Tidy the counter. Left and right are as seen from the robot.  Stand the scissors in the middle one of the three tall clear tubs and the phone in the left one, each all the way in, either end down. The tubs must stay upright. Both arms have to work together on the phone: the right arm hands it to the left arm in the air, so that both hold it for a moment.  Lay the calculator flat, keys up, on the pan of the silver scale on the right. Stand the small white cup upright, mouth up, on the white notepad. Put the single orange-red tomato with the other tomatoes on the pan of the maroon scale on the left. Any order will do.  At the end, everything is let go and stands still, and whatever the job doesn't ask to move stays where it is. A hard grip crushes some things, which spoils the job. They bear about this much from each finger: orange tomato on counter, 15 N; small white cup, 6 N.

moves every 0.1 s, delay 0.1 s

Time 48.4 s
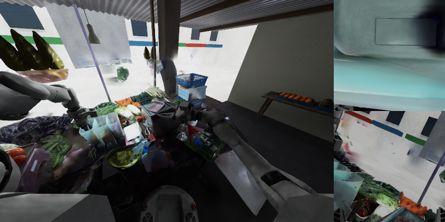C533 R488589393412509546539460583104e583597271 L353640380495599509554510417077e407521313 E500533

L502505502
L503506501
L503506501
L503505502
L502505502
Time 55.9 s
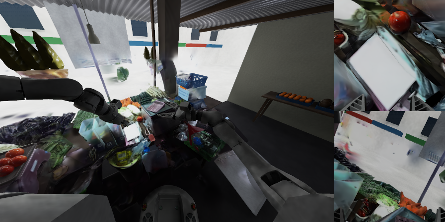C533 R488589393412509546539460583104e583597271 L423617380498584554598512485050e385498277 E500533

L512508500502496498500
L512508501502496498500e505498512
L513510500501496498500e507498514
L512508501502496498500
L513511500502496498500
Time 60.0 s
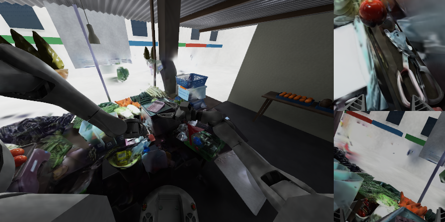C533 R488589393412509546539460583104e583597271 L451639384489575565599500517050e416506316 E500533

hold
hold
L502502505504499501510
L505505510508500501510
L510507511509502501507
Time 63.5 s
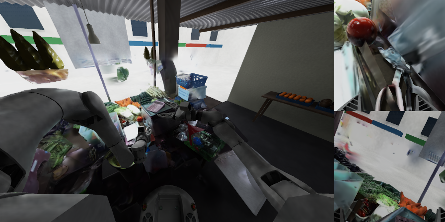C533 R488589393412509546539460583104e583597271 L452651396486548587599499516059e438539323 E500533

L499501497499501501494
L502501498499501501494
L503500499500501500488
L503500499500501500488
L503500499500501500488
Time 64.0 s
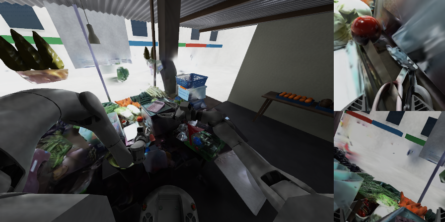C533 R488589393412509546539460583104e583597271 L452651395486548586599500516044e436539323 E500533

L502500499500501500488
L501500499500501500494
L500501499500500500488
L500501500500500500494
L500500500500500500494
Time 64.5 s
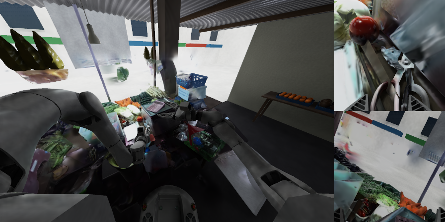C533 R488589393412509546539460583104e583597271 L452651395487548587599500515042e437538323 E500533

L500500500500500500494
L500500500500500500504
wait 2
L499496496497496501500
L499491491495493503500
L499486489494491504500
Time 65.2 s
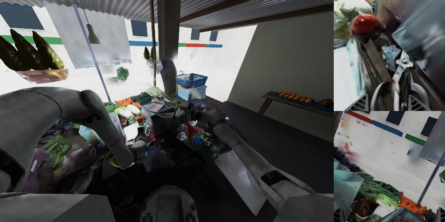C533 R488589393412509546539460583104e583597271 L451651393481552583598503521041e441535324 E500533

L504483492495492503500
L505482494495492503500
L502483493495492503500
L502478498490497503500
L500473502484501503500
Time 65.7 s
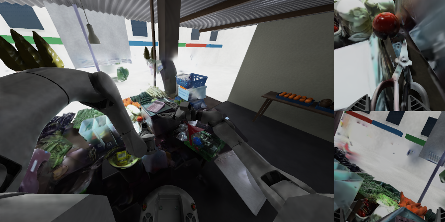C533 R488589393412509546539460583104e583597271 L452644388467561572594512532041e451518325 E500533

L496468508483502503500e483428488
L496466509483502502500e490433483
L501464514483503499500
L498466517483502498500
L496468517483501497500
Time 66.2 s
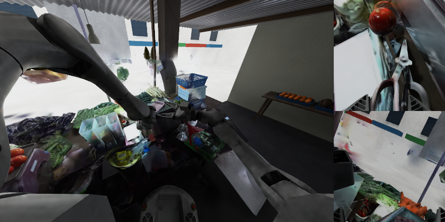C533 R488589393412509546539460583104e583597271 L451631391469581549595523522041e443492320 E500533

L497470516483501497500
L496473517483501497500e494499499
L497476517482501497500e502513507
L493481511482502497500
L495482508483504497500
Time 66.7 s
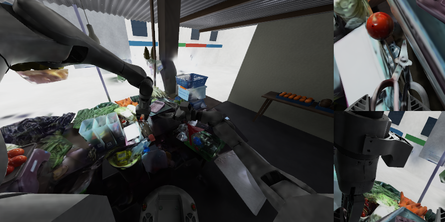C533 R488589393412509546539460583104e583597271 L450618399475594523597523512041e440488318 E500533

L498486496490505499500
L496494482495505500500
L494479480499506497500
L487465483502506494500
L490475491502503496500e479472481
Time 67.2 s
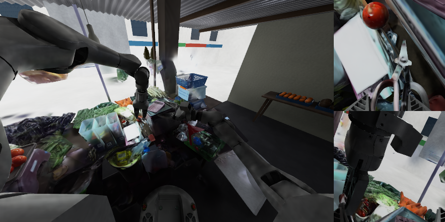C533 R488589393412509546539460583104e583597271 L448608392482597516598519500041e437489317 E500533

L496489498e497486492
L503495502
L503498500
L503498500
L503499500
hold
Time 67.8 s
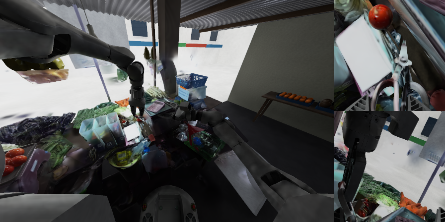C533 R488589393412509546539460583104e583597271 L446606392483597517598518499041e432483313 E500533

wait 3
L485484498500504499500
L469468495499508498500
L459459494499508499500
L458459494500508498500e482481480
L458459495500508498500e484483481
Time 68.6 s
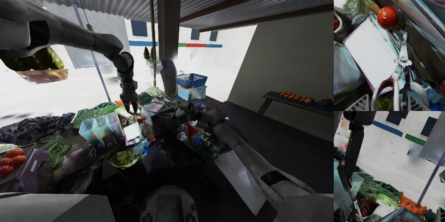C533 R488589393412509546539460583104e583597271 L434593389488598517598514487041e426479308 E500533

L459456495499508499500
L457460494498509499500
L454466491497509500500
L453461496497514503500e519475487
L447456498496518506500e522478490
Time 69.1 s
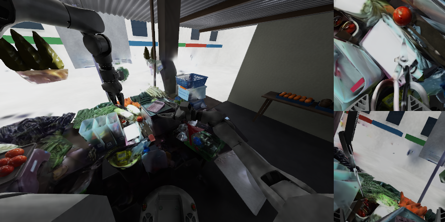C533 R488589393412509546539460583104e583597271 L417578387492598517596512473041e424472302 E500533

L453464499495518507500e524484495
L460470499494517508500e525489499
L467477498494516509500e522493502
L476483501495513508500e516497503
L491491504498507504500
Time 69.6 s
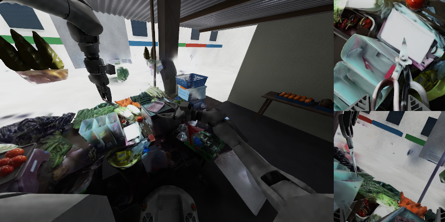C533 R488589393412509546539460583104e583597271 L402568387485598512586519452041e431468302 E500533

L490498504499506504500
L484499504498507505500
L484498505497508506500
L485498505498508506500
L485498505498508506500e497503501
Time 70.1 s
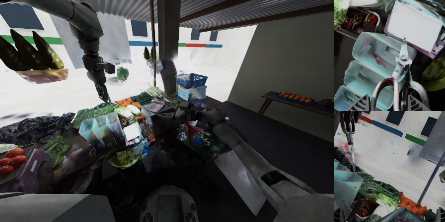C533 R488589393412509546539460583104e583597271 L396567389479597510578523442040e434469303 E500533

L484498504497508506500
L484501503497508505500
L484500504498508505500
L485499504498508505500
L484498503497508506500
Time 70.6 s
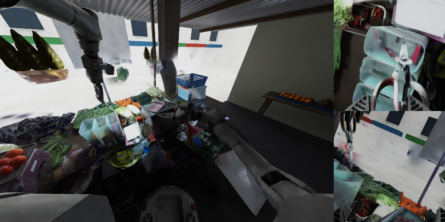C533 R488589393412509546539460583104e583597271 L389567390472596510568526431040e433470304 E500533

L484497504497509506500
L486498504497508505500e493503500
L485499503498507505500e490503499
L483502500498505504500
L482501501498506504500
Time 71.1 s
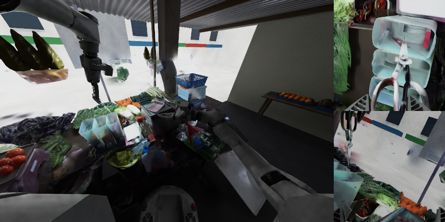C533 R488589393412509546539460583104e583597271 L383566391466594509556528422040e431471304 E500533

L483500501498506505500
L484500501498506504500
L488499502499505503500
L488500500499502502500
L487501498e488502497
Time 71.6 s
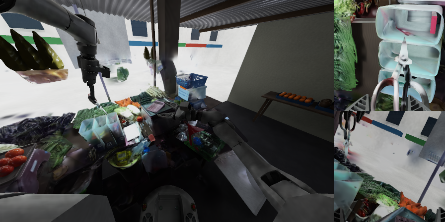C533 R488589393412509546539460583104e583597271 L377566391462592509549529418040e429471304 E500533

L487501497e486502496
L488505495500500501500
L490503496
L489500498
L489500499
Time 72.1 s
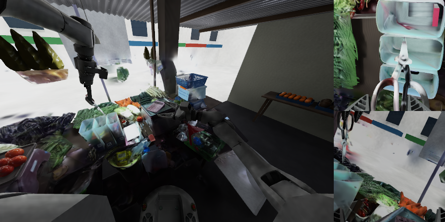C533 R488589393412509546539460583104e583597271 L373567390462592509548529417040e425472302 E500533

L490500499
L491500499
L492500500
L492500500
L491500499
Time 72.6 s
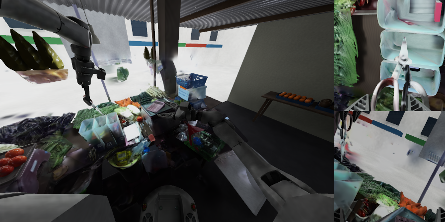C533 R488589393412509546539460583104e583597271 L370568389462592509549529417040e424472302 E500533

L491500500500501501500
L492500500
L491500499
L491500499e491502497
L491500500e491503498
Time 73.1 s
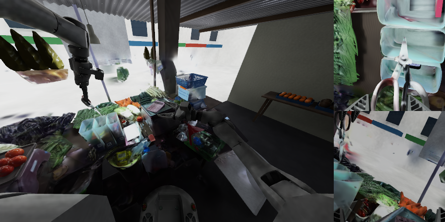C533 R488589393412509546539460583104e583597271 L368567389461592510547529417040e422472301 E500533

L493503497499500501500
L495501498
L496500499
L496500499
L496500499
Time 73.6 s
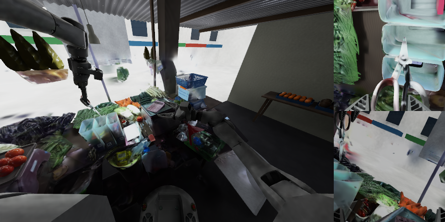C533 R488589393412509546539460583104e583597271 L366568388461592510547529417040e421473301 E500533

L498500500
hold
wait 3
L500506500
L500512501499500499500
L501516500
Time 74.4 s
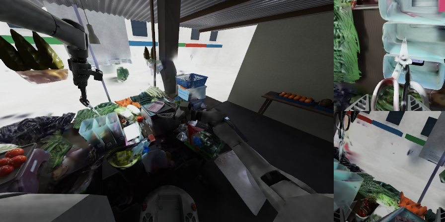C533 R488589393412509546539460583104e583597271 L366570389460591509547529416040e421474302 E500533

L502516501499500499500
L503517501
L503517501498500499500
L503515500
L504515500
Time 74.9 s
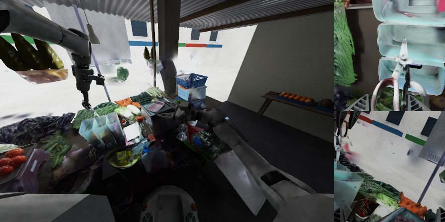C533 R488589393412509546539460583104e583597271 L365577389461592507547526416040e421478305 E500533

L504516501499500498500
L503517500
L503517500499499498500
L504517501499499498500
L503517501
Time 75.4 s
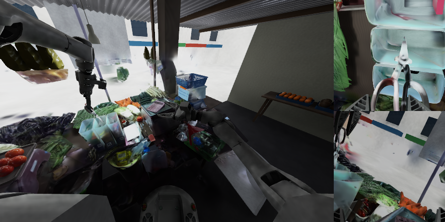C533 R488589393412509546539460583104e583597271 L366584389462592505548524415040e421481308 E500533

L503515501499500499500
L504514501
L504515501499500498500
L504516501
L504517501498500498500
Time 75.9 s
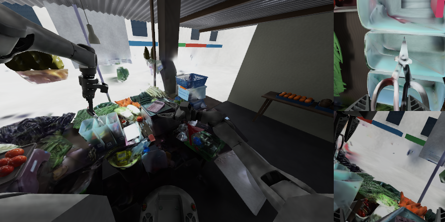C533 R488589393412509546539460583104e583597271 L366591390463593504547522415040e421486310 E500533

L503517501
L504517500
L504514500
L504514500499500499500
L504516500
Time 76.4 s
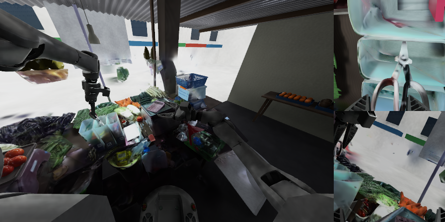C533 R488589393412509546539460583104e583597271 L366598390464593502547520414040e422490313 E500533

L504517500499499498500
L504516500
L504517500498500499500
L504515501
L505515500
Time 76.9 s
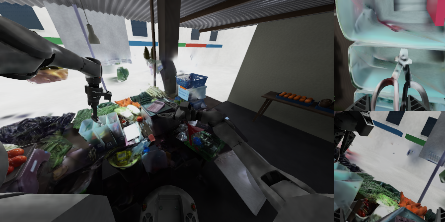C533 R488589393412509546539460583104e583597271 L367605390464593500548518414040e423495316 E500533

L505515500499499498500
L504516500
L504517500
L505517500
L504515500499500499500
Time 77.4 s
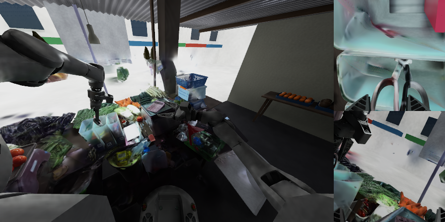C533 R488589393412509546539460583104e583597271 L368613390465594499548517414040e424501318 E500533

L504515500
L504516500
L504516500
L504514501499500498500
L504513501
